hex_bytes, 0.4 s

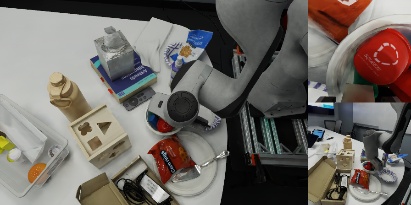R 85 690 298, 7 94 32, -91 -7 41, 45. Camera 777, 1 89 45, 100 -1 0

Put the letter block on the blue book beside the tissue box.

7FD7FB8038008008006CB
